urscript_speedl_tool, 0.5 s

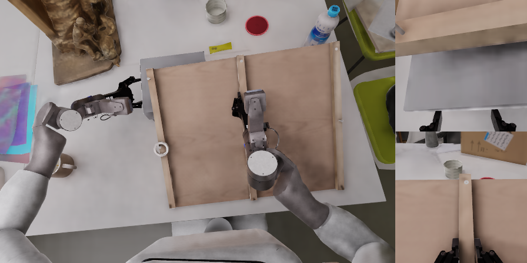R 74 695 291, -9 40 91, 100 1 10, 20. L -274 770 354, 62 59 51, 10 59 -80, 69. Camera 851, -9 96 25, 100 9 0

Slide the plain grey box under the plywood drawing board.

speedl(in_tool([0.000, 0.000, 0.000, 0.00, 0.00, 0.00]), a=5) # right
rq_move(255) # right
speedl(in_tool([0.100, -0.020, 0.122, -0.01, 0.32, 0.01]), a=5) # left
rq_move(0) # left
